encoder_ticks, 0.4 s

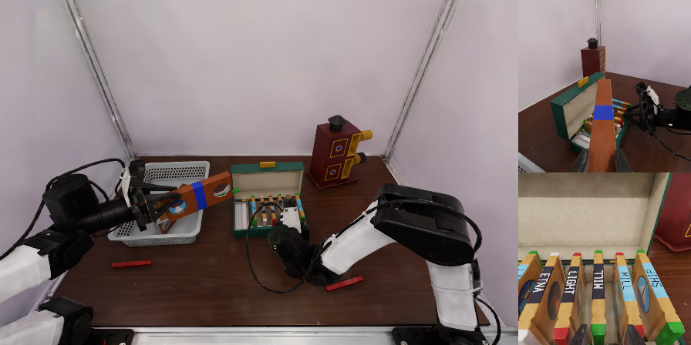R joints 65 118 49 38 60 26, 310 -75 70, 97 3 -25, 4 -100 2, 28. L joints -16 46 22 20 43 3, 237 210 255, 51 -86 -5, -86 -51 0, 21. Camera -176 10 659, 77 0 -63, 0 -100 0
2790,3391,2611,2481,2731,2343,28,1865,2566,2298,2271,2537,2085,21

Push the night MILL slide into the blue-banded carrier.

2768,3419,2621,2522,2686,2320,27,1865,2566,2298,2271,2537,2085,0
